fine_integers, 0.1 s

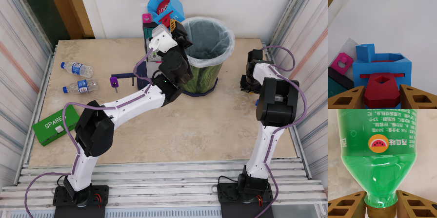R 450 -414 34, 21 -26 -94, -37 -91 17, 28. L 447 -26 419, 95 24 20, 6 -76 64, 30. Camera -168 -5 967, 49 0 -87, -2 -100 -1
44986,-41415,3358,28448,-5145,3836,2754,44690,-2556,41889,15791,8313,21343,2983

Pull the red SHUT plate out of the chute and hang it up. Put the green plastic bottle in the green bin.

45061,-41415,5330,28446,-5147,3843,2060,43402,-2600,41895,15779,8403,21349,2319
